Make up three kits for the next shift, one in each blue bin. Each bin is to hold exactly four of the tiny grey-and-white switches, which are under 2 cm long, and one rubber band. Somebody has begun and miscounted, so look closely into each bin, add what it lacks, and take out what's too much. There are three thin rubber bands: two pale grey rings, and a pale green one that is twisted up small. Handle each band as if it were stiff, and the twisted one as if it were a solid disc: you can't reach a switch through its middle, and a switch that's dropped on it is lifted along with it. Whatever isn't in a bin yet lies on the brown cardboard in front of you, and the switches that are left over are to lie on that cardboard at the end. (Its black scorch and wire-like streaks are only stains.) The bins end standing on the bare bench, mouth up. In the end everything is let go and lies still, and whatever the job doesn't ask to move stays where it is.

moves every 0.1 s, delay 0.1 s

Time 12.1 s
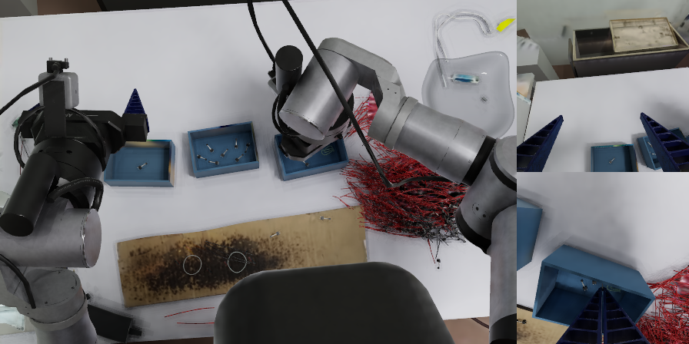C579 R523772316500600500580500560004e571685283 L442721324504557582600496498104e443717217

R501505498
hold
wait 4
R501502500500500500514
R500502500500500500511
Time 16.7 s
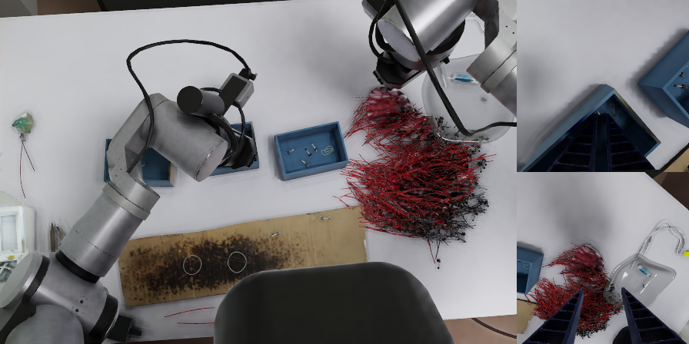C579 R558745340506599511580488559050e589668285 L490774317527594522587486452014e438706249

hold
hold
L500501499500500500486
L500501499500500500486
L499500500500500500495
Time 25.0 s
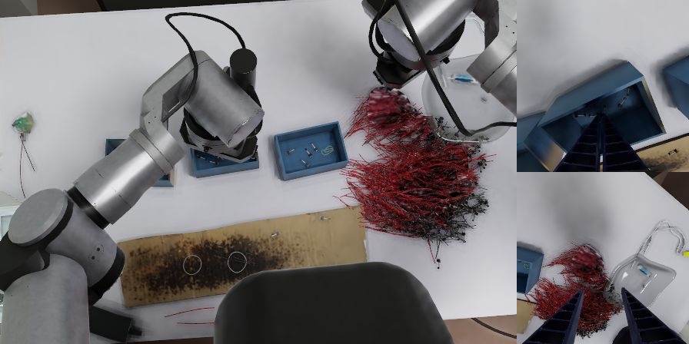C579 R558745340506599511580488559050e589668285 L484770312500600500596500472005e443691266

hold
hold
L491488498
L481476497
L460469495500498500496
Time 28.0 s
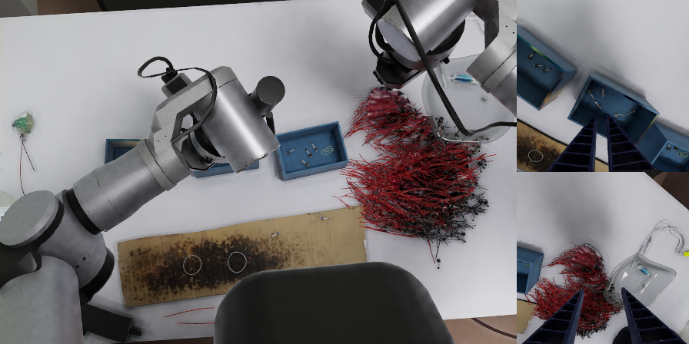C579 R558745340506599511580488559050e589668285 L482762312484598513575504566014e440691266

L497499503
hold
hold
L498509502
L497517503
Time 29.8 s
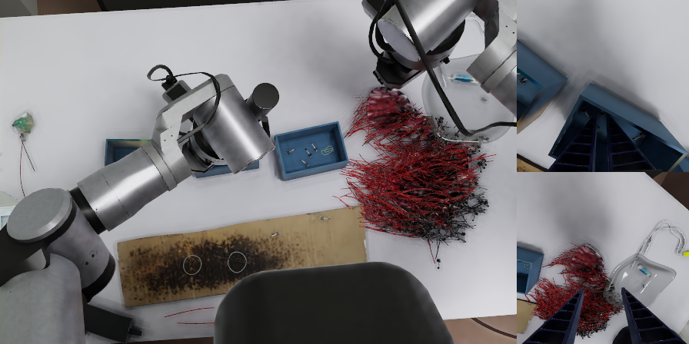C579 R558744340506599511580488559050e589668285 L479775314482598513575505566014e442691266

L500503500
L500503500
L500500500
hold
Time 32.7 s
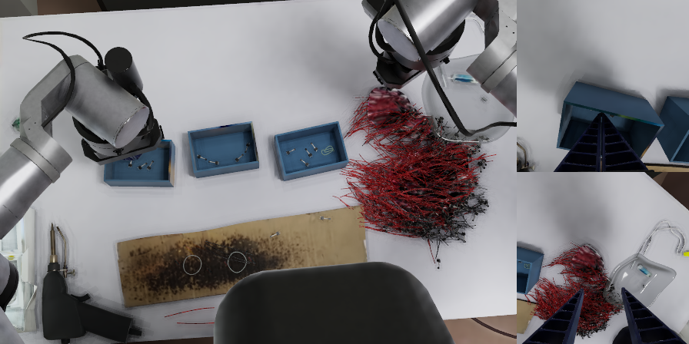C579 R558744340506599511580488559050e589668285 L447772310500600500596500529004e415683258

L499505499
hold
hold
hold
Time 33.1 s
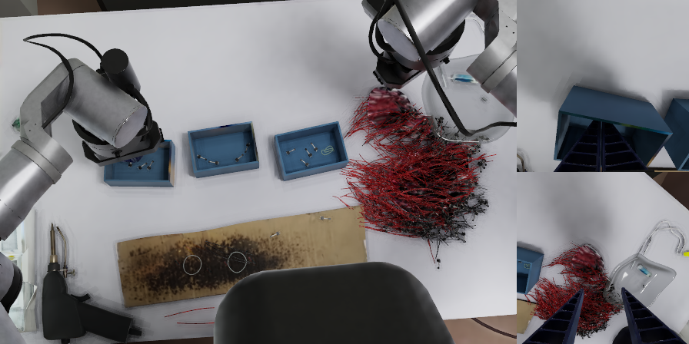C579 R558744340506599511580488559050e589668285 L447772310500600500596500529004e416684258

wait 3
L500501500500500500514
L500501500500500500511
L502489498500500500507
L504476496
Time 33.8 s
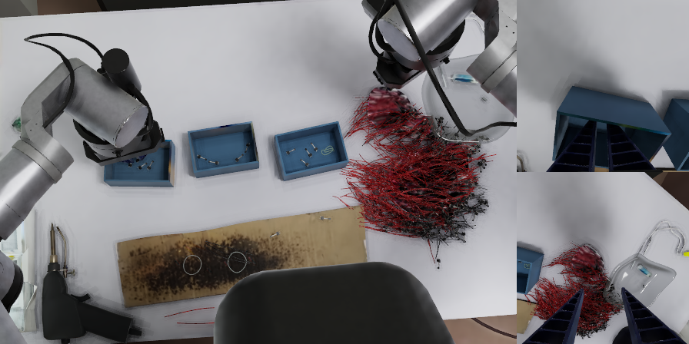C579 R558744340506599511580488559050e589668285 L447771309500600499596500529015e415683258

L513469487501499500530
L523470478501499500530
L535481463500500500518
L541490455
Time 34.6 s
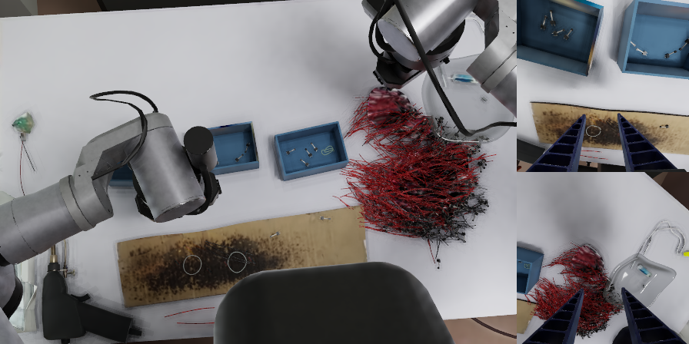C579 R558744340506599511580488559050e589668285 L475763283499600500595500532043e418689256

L538519455
L533520461e521514499
L521518474500499500500e514506502
L512514485
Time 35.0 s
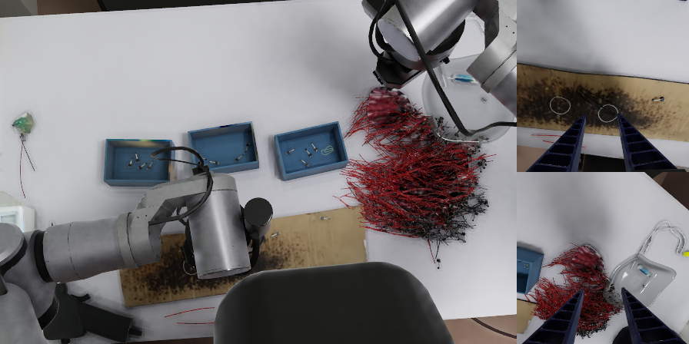C579 R558744340506599511580488559050e589668285 L490770268500600500595500532043e426696255

L504508494
L502503497
hold
hold
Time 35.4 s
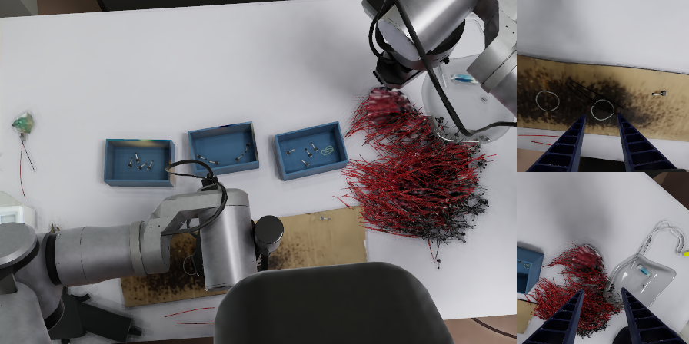C579 R558744340506599511580488559050e589668285 L491772266500600500595500532043e427697255

hold
L501503499
L501505499
L501506498
L500505499
L500504499e500495505
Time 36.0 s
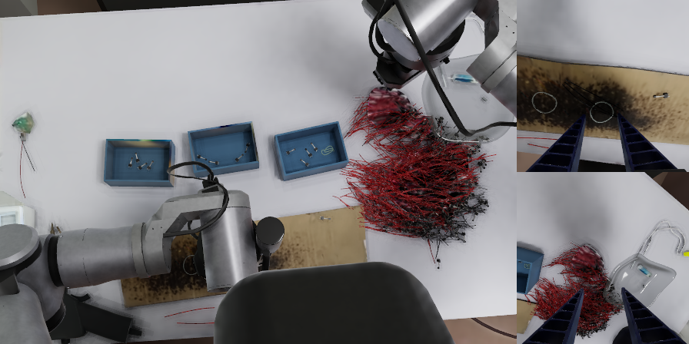C579 R558744340506599511580488559050e589668285 L491774266500600500595500533043e428697255

L500503500e499494506
L498502502
L498503501
L500500500
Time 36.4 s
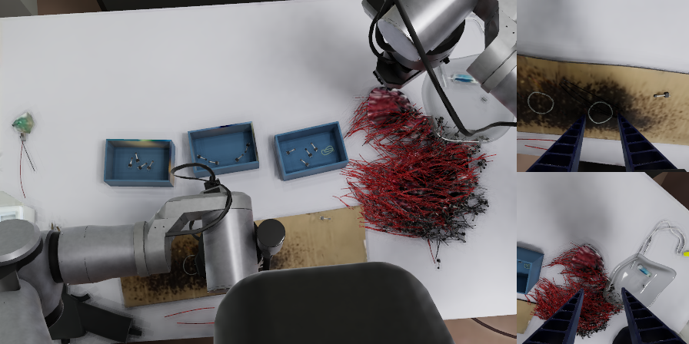C579 R558744340506599511580488559050e589668285 L492775266500600500595500532043e428696256

hold
L499499500
hold
L499500500500500500460
L499500500500500500460
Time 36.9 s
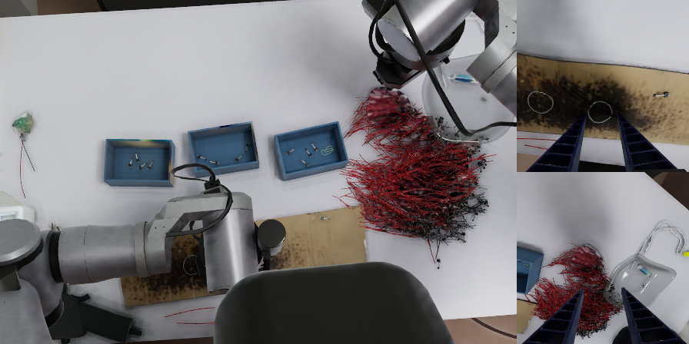C579 R558744340506599511580488559050e589668285 L492775266500600500595500532031e428696256

L499500500500500500470
L500500500500500500470
L500500500500500500470
L500489500
L500478500
L501483502
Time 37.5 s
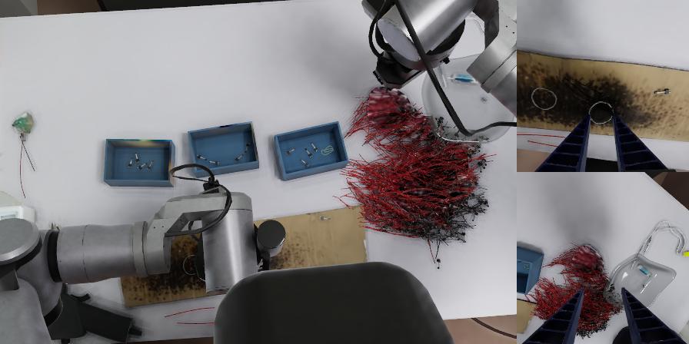C579 R558744340506599511580488559050e589668285 L492770265500600500595500532031e427695257

L501494502
hold
hold
L499492505
L499485509
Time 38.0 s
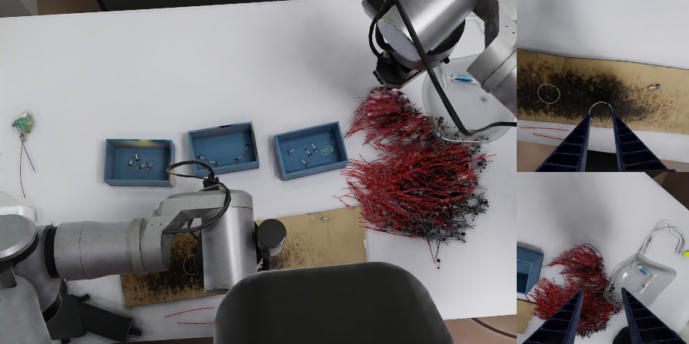C579 R558744340506599511580488559050e589668285 L491768266500600499595500532031e427693259

L498482531501501500490
L496482548e501475521
L494484563501500500490e503472522
L494486567
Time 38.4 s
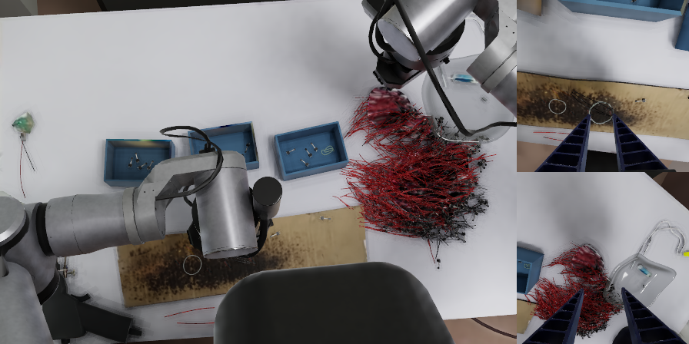C579 R558744340506599511580488559050e589668285 L489761282500600499595500530031e428687264

L493491567501500500490
L494494566
L495503555500500500490
L496511546
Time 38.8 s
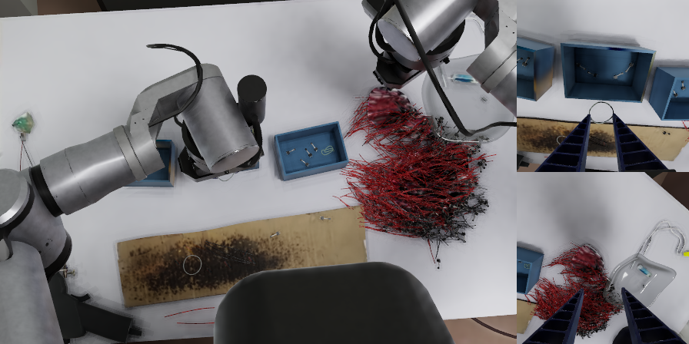C579 R558744340506599511580488559050e589668285 L485759307500600500596500529031e434681270

L497526528
L498535516
L498533504499501500490
L498524500
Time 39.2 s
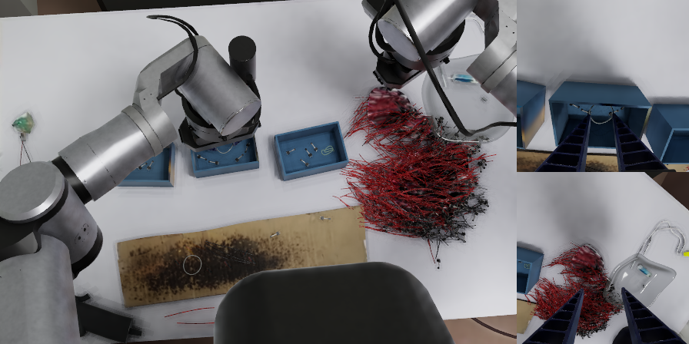C579 R558744340506599511580488559050e589668285 L485770315500600500596500528031e441682272

L499512500
L500505499
hold
hold
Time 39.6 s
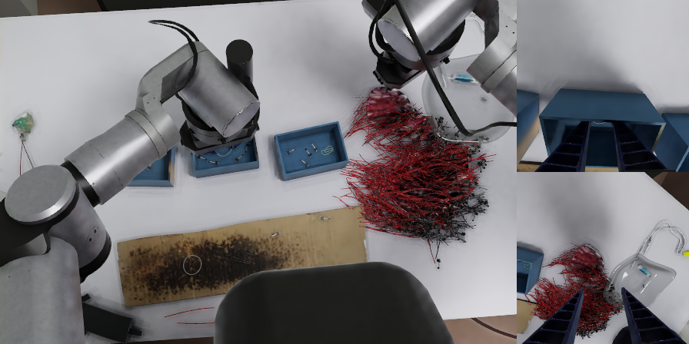C579 R558744340506599511580488559050e589668285 L484773315500600500596500528031e442683271

L500501500501500500514
L500502500501500500509
L499488497500500500507
L498473495
L495465481501499500505
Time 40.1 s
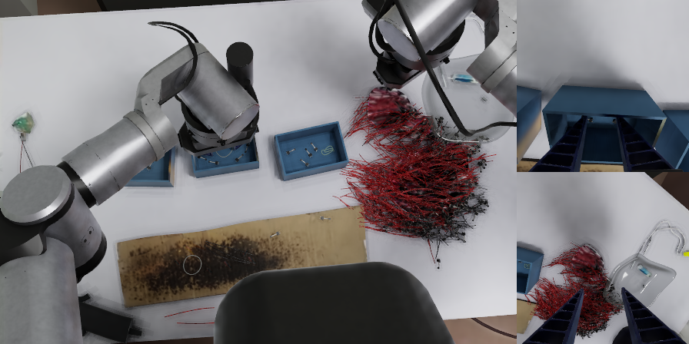C579 R558744340506599511580488559050e589668285 L483769314500600499596500529040e438682271

L492465466501500500505
L486479446500501500500
L485490435
L482505429500500499500
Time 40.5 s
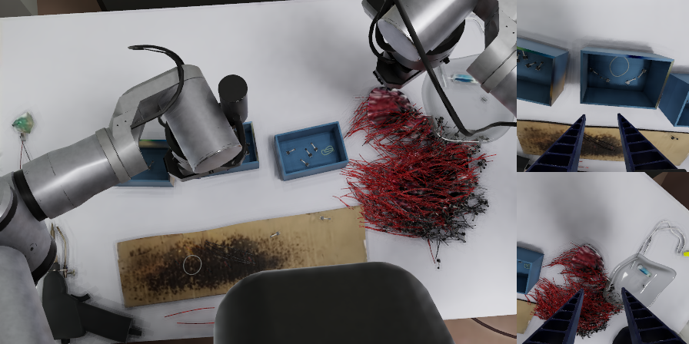C579 R558744340506599511580488559050e589668285 L479759295499600500595501531044e424681265

L483513430
L484521436
L487525444499500500500
L492524463e489517475
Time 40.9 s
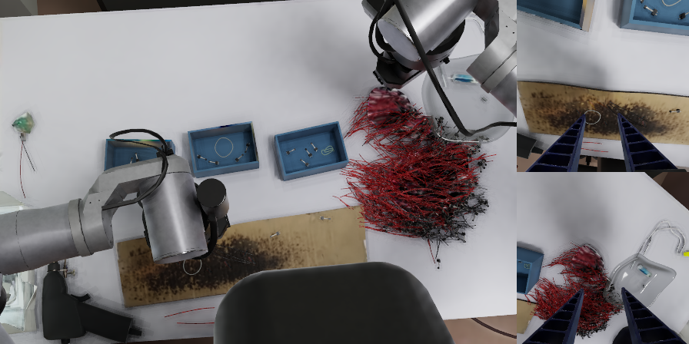C579 R558744340506599511580488559050e589668285 L473767270499600501595500531044e412686254

L497520478e496514482
L499510492
L500503497
hold
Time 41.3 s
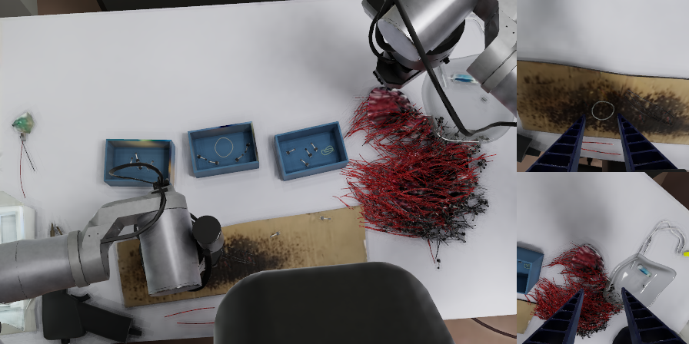C579 R558744340506599511580488559050e589668285 L472772265499600500595501531044e411690249

hold
L501503499
L502505499
L502505498500499499500
L501504499
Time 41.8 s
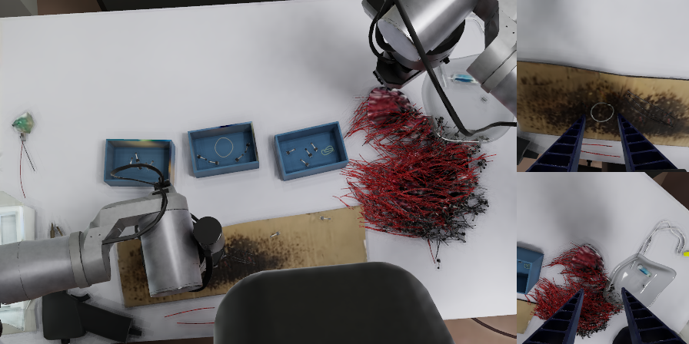C579 R558744340506599511580488559050e589668285 L473774265500600500595500532044e411690248

L500504499
L499503499
L500503499
L500503499
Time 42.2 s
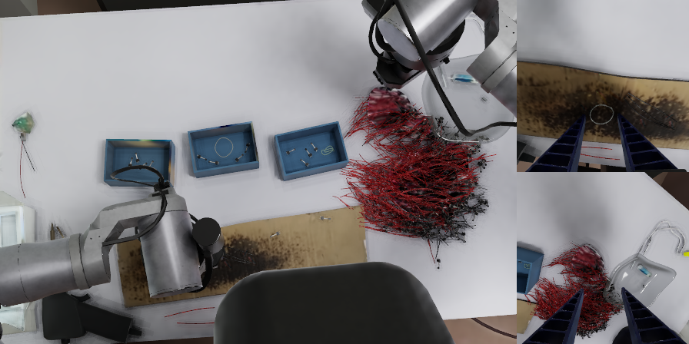C579 R558744340506599511580488559050e589668285 L472775265500600500595500532044e411691248

L500500500
hold
L500499500
L500498500
hold
L500499500500500500460
L499499500500500500460
L499499501500500500470
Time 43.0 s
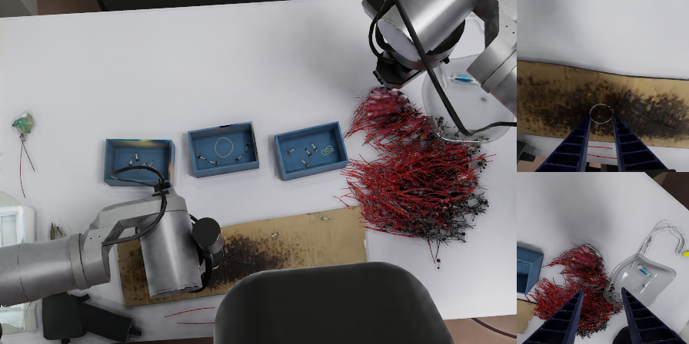C579 R558744340506599511580488559050e589668285 L472775264500600500595500532031e411690248

L500499501500500500470
L500500500500500500470
L500489500
L500478500
L501483502
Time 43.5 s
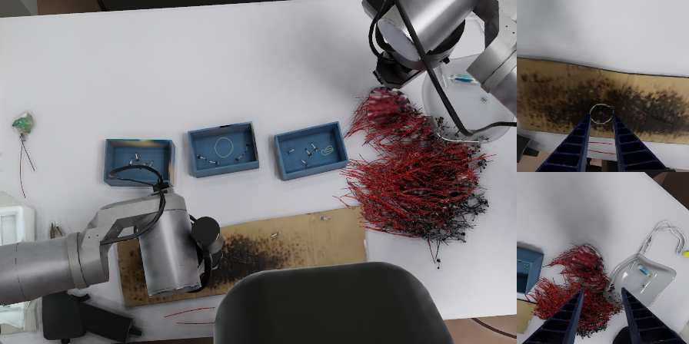C579 R558744340506599511580488559050e589668285 L472770264500600500595500532031e410690248

L501495501
hold
hold
L494495510
L489490520499500500490
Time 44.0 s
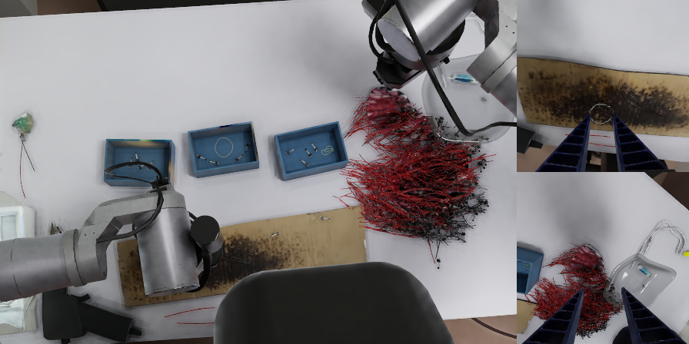C579 R558744340506599511580488559050e589668285 L472768265500600499595500532031e409687250

L481482541498500499490
L477477552496500499490
L472475563497499499490
L472477561496500499490
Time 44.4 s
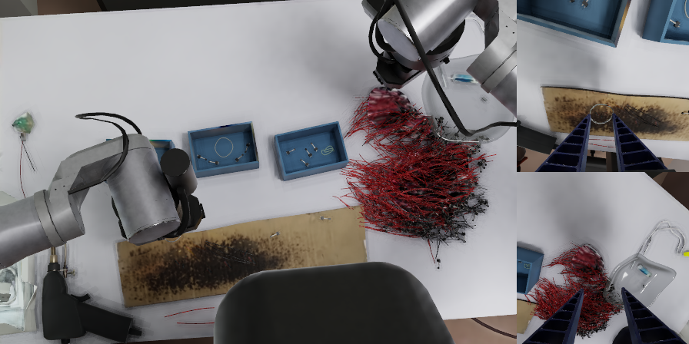C579 R558744340506599511580488559050e589668285 L463760283502600493596500529031e408679255

L471483558496499500490
L474488554496499499490
L481503539497499499490
L486515527498498500490
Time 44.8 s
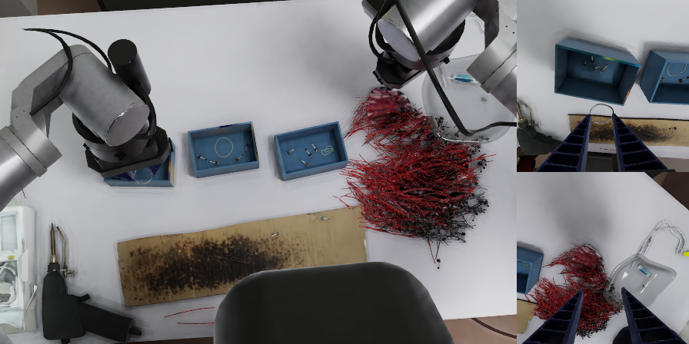C579 R558744340506599511580488559050e589668285 L451756303504599488596500529031e412675261

L493532510497500500490
L496543502497500499490
L499538495497500499490
L498526495
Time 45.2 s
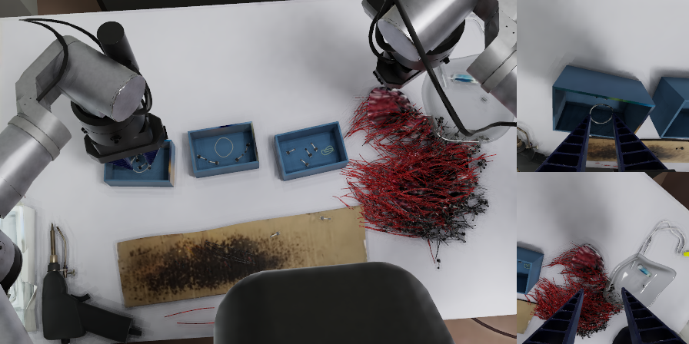C579 R558744340506599511580488559050e589668285 L450770305505599484596500529031e419679264

L500512499
L500505498
hold
hold
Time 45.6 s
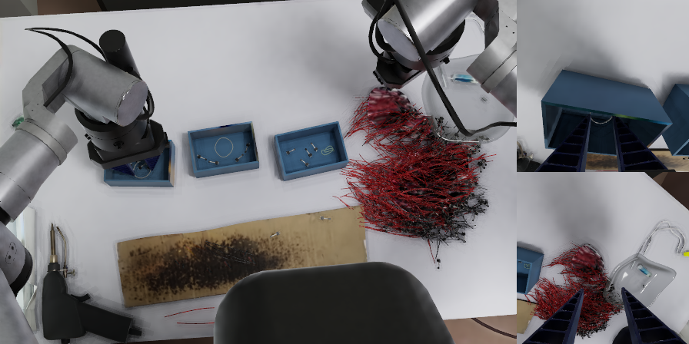C579 R558744340506599511580488559050e589668285 L450772304505599484596500529031e420681264

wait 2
L500501500499500500514
L500502500499500500509
L496488506502500501507
L492474513505500503500
L482458528510500505511
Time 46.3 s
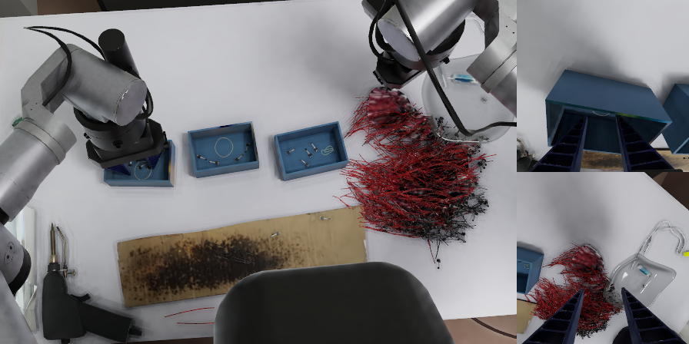C579 R558744340506599511580488559050e589668285 L447768306503599486596501529039e418678264

L476450537514501506511
L472451541514501507507
L475456538512501506500
L481469528508500504500
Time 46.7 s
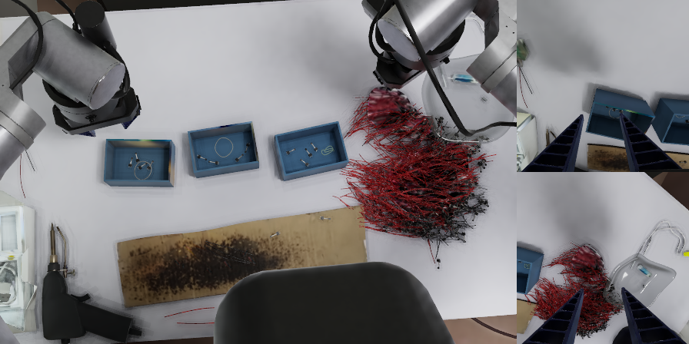C579 R558744340506599511580488559050e589668285 L435748322492600506596506529050e412669264

L486479519505500502500
L494491508
L497495503
hold
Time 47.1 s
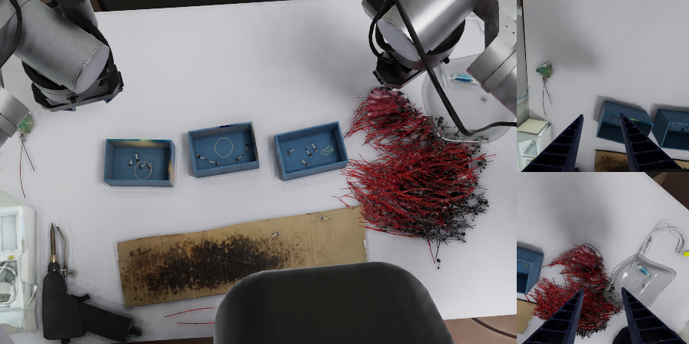C579 R558744340506599511580488559050e589668285 L433745326491599509596506529050e411666264

hold
hold
hold
hold
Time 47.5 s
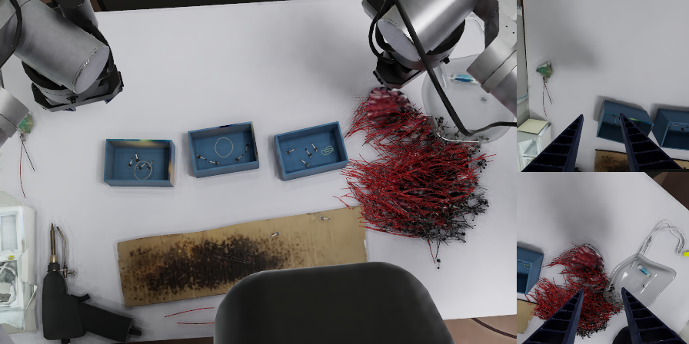C579 R558744340506599511580488559050e589668285 L433745325491599509596506529050e411666264

hold
hold
hold
hold
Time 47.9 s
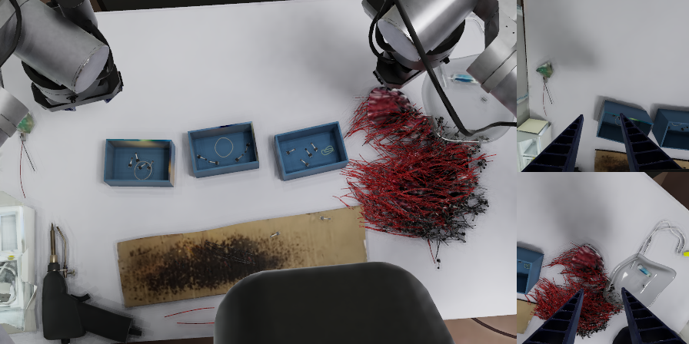C579 R558744340506599511580488559050e589668285 L433744326491599509595506529050e411666264

hold
hold
hold
hold
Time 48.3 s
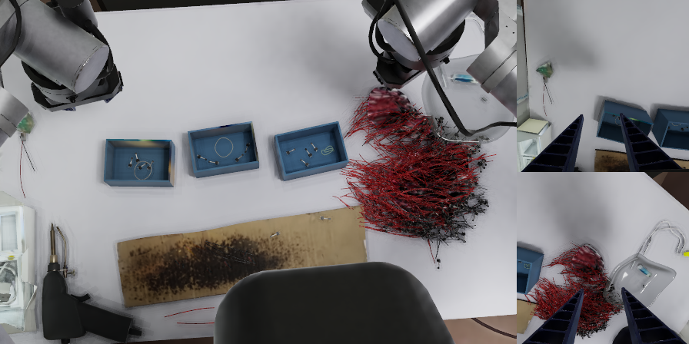C579 R558744340506599511580488559050e589668285 L433744326491599509595506529050e411666264

done
